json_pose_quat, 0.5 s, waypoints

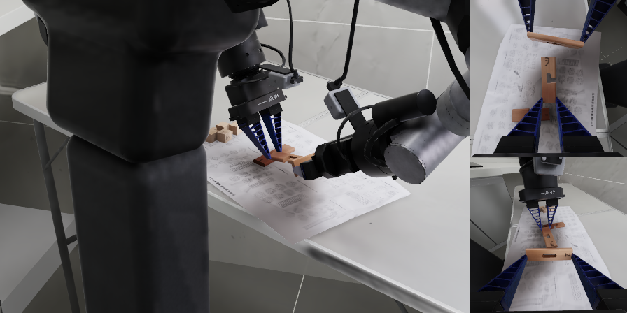R 255 -114 74, 25 85 -46, 97 -26 4, 90. L 275 0 45, -3 -53 -85, -100 5 0, 28. Camera -636 -734 643, 66 60 -46, 67 -74 0
{"right": {"position": [0.255, -0.114, 0.074], "rotation": [0.304, -0.671, -0.527, -0.424], "gripper": 0.090}, "left": {"position": [0.275, 0.000, 0.045], "rotation": [0.201, 0.663, -0.695, 0.191], "gripper": 0.028}}

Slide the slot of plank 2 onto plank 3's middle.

{"right": {"position": [0.261, -0.100, 0.065], "rotation": [0.307, -0.666, -0.530, -0.426], "gripper": 0.079}, "left": {"position": [0.275, 0.000, 0.044], "rotation": [0.200, 0.663, -0.696, 0.190], "gripper": 0.017}}
